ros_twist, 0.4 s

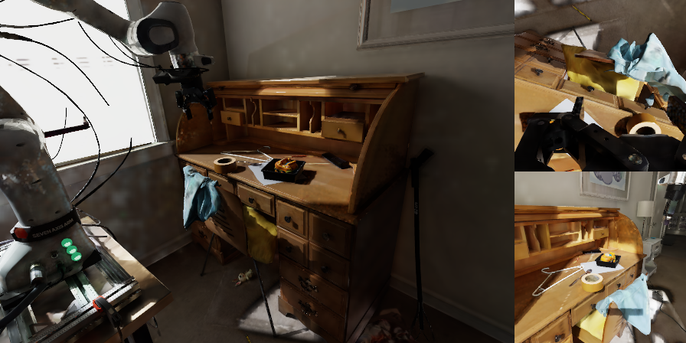R 484 -54 516, 13 3 -99, -26 97 -1, 85. Camera -58 -791 666, 69 62 -38, 64 -76 -7

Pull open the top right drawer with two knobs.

twist: {linear: {x: 0.182, y: -0.194, z: -0.195}, angular: {x: -0.03, y: -0.27, z: -0.04}}
gripper: {position: 0.085}
